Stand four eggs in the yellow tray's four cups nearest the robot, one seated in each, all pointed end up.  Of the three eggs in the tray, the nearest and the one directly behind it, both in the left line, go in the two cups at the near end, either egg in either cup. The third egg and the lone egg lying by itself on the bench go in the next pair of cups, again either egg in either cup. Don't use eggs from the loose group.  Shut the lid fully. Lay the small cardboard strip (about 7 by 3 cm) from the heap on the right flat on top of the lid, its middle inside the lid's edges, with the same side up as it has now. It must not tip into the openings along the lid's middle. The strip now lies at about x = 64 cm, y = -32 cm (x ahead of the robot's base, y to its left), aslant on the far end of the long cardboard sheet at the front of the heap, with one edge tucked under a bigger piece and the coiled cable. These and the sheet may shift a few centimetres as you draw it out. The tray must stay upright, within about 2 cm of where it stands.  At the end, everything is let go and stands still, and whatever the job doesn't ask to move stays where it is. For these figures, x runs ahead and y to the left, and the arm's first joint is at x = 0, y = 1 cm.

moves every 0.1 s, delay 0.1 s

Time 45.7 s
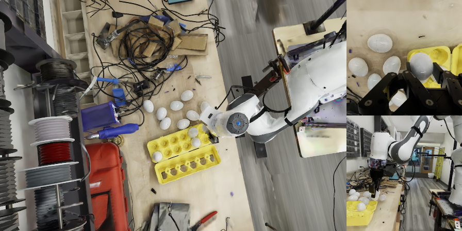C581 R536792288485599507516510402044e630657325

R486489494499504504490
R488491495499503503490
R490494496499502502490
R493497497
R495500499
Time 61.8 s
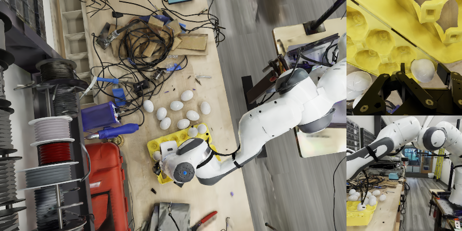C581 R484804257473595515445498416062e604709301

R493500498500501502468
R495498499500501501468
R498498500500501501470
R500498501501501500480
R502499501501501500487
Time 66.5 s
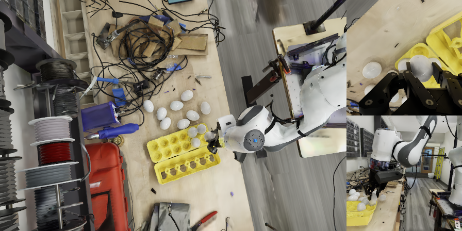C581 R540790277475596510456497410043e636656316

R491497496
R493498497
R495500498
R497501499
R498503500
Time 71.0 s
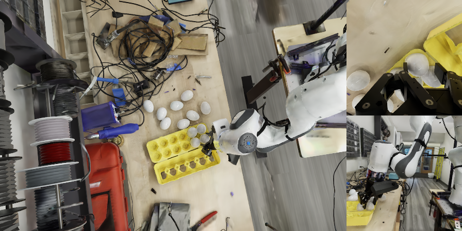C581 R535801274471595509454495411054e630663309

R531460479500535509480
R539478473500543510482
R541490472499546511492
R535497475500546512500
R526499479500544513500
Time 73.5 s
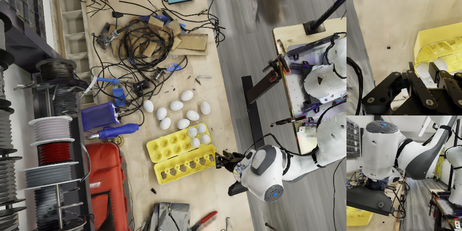C581 R551793260467587537406475477034e644663295

R494526501
R493529500
R493525498
R494520497
R495512496
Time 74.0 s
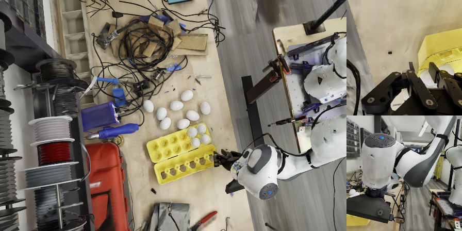C581 R550801261469587538406476477034e642667292

R496507495
R497504495
R498503496
R498503496497500500466
R498503497497500500466
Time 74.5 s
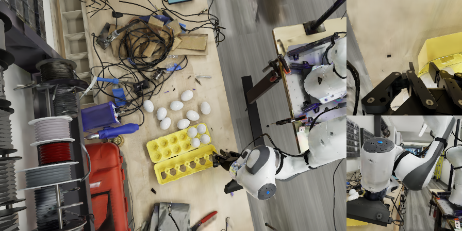C581 R549802261468587538406476477033e641668291

R499503498498500500468
R499502499499500500478
R500501499499500500488
hold
hold
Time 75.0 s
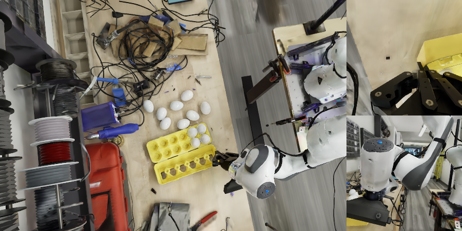C581 R549803260469588536406476477003e640668291

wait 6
R501499499
R501497500497500499497e504496502
R501496500494500498497e502493507
R501496501491499497497
R502495504489499496497
R504495507492499497497
R506495508495499497497
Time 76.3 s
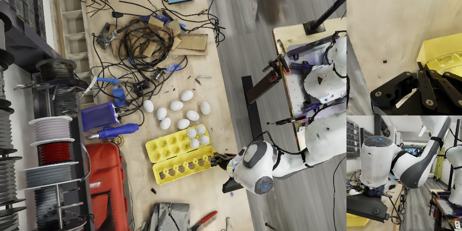C581 R547803259470591528405475480003e639668293

R508496507498499498497
R509497506
R509497506
R509497506
R509497506
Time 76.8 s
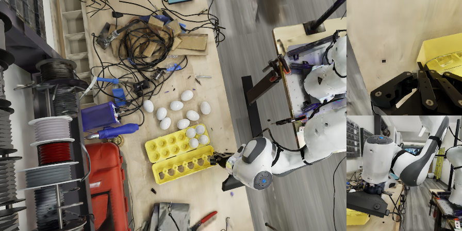C581 R547802259470592525405475480003e639666295

R507497505
R505497503
R502497501
R500497499
R498498498
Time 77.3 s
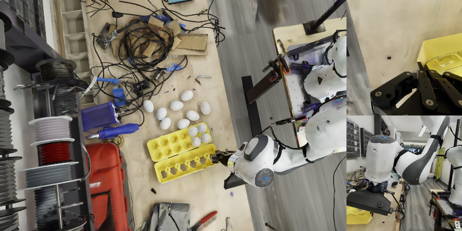C581 R549802261472593525405477480003e640665296

R498498498
R498499498
R498499498
R498499499
R498499499
R498499500
R497499500
R497499500
R498499501
R498500501
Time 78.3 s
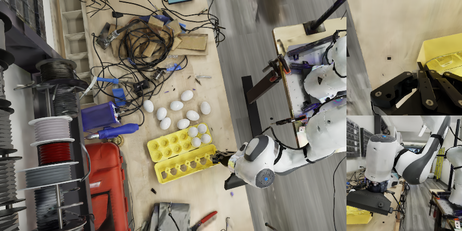C581 R549802260472593525405477479003e640665296

R498500501
R498501501
R498501501
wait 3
R501501500498500500497
R502500499496499499497
R503498499493499498497
R503496499490499497497
R504494501487499496497
R506492502485499496497
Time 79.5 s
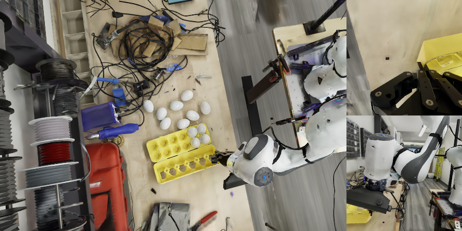C581 R548801260473594522405477480003e639664297

R508490503483499495497
R509489503481499494497
R509488503480499494497
R509488504479499494497
R509488505479500494497
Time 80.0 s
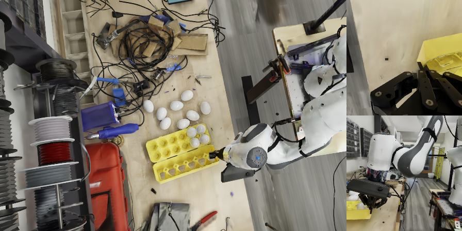C581 R547799261479598504403480484003e636661305

R508488506478499494497
R506488506478499494497
R504488507478499494497
R502489507478500494497
R501489508477500495497
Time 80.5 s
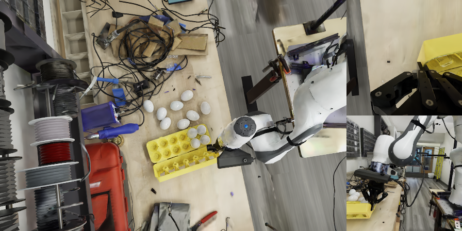C581 R547797262490597477402487489003e630658318

R500490508477500494497
R499491508477500494497
R498493508477500493497
R495495506477500493497
R493497506477500493497
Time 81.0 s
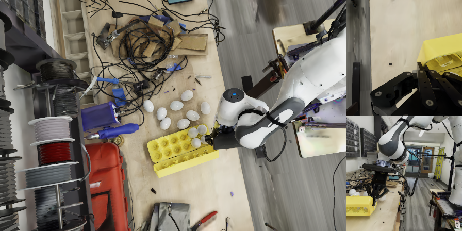C581 R547793265498586450401493492003e626658331

R493499505477501493497
R493500506477501493497
R493500506478501493497
R494501506479501493497
R494501506479501493497
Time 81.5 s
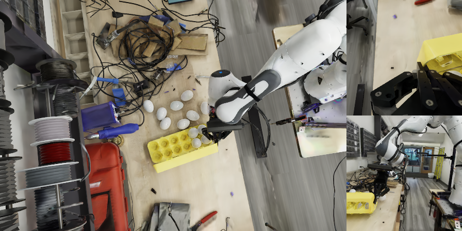C581 R546793269506569428400500492003e620662341

R495502506480501494497
R495502506481502494497
R496502505483502494497
R496502505484502494497
R497502504486501495497
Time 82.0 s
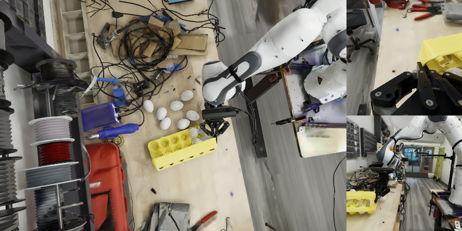C581 R546793272511551415401505490003e613669350

R497502504487501495497
R497502504489502496497
R498501503490502496497
R498501502493502497497
R498500501495501497497
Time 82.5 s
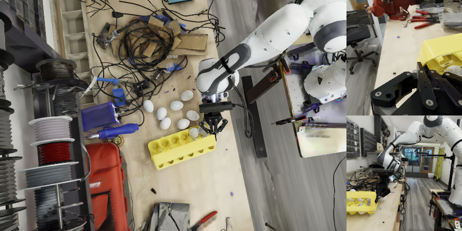C581 R546794273513539409401508490003e609675355

R498500501497501498497
hold
hold
hold
hold
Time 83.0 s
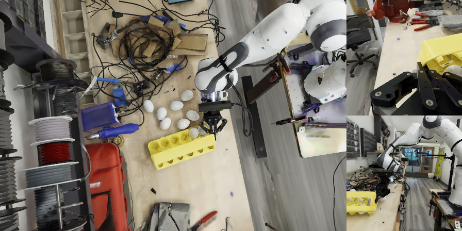C581 R545794273513536408401509490003e609677357

hold
hold
hold
hold
hold
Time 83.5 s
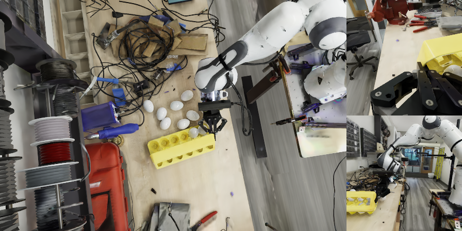C581 R545794274512534407401509491003e608677358

hold
R501501500501500499521
R501501500501500499521
R501501500501500499520
R501501500501500499510
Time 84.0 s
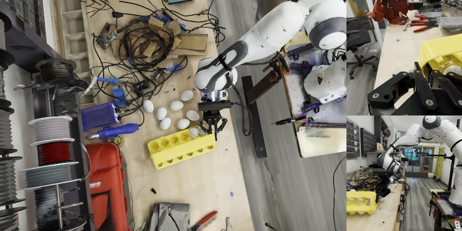C581 R545793273512535407401509490018e608677358

hold
hold
hold
hold
hold
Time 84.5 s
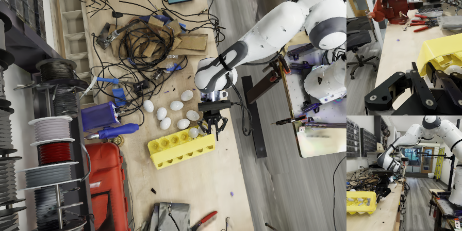C581 R545794274513535407401510490023e609677358

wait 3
R499497509
R498493518
R493481533503499501500
R488469546504497502500
R477450531511491507500
R468436510519486511500
R472444471522484512500
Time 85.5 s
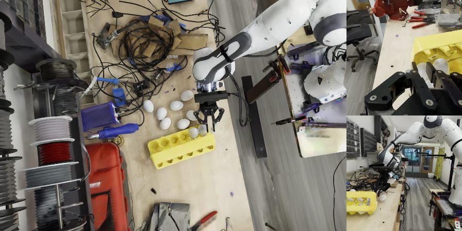C581 R539787284515542410401506487023e611674358

R480458439522483511500
R492480423519486509500
R497499421515488508500
R496514451510492505500
R493522480506495503500
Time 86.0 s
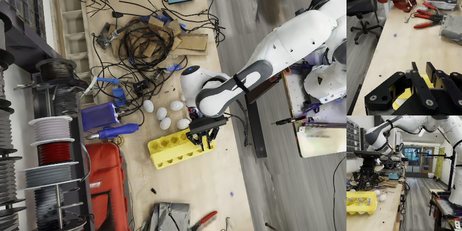C581 R534774261523565428405498469023e614667343

R490521501502498501500
R489516509
R492510507
R495505503
R494508509502498502500
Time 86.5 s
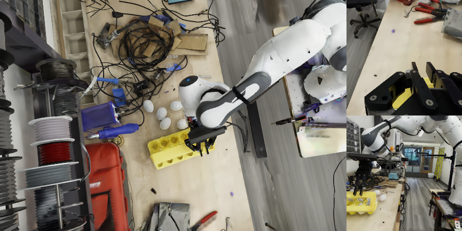C581 R532779259523569431405499468023e612670340

R493512516506498503500
R490514524512499505500
R489513528517500506500
R490511527521500507500
R492507526523500508500
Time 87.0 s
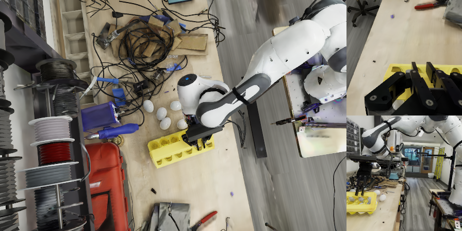C581 R528784266520577440406498466023e612670339

R494506524524501508500
R495506524524501508500
R498509524524501508500
R500512524524501508500
R502514523523501508500
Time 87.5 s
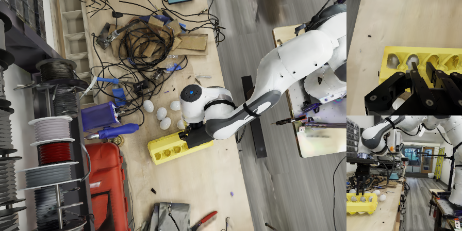C581 R523788274510593465406498466023e615668332

R503514521522501507500
R504513518520501507500
R505512516518501506500
R505510514514501505500
R505509512512501504500
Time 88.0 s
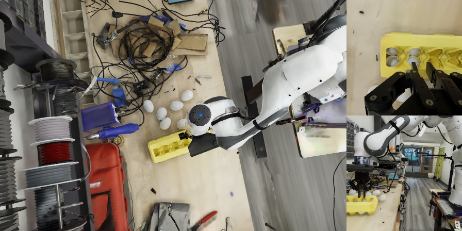C581 R522793279501600491406498466023e616668324

R504509510508501502500
R504510509505501501500
R504514507
R504518507
R504521506
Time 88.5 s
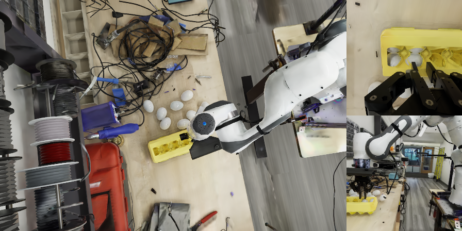C581 R522795280498600499406498466023e617668321

R504525505
R504529505
R504532505
R504532505
R504532505
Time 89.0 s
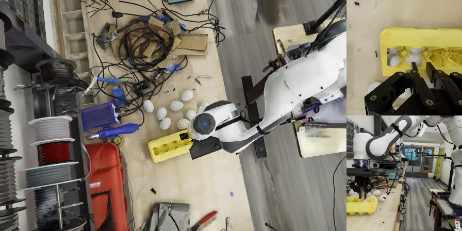C581 R522795281498600499406497467023e617668321

R504531505
R504531505
R504531505
R504531505
R504531504
R504531504
R502510502
R500489499
R500481502
R501474507501498499500
R502463523502495497540
R503454538503493496540
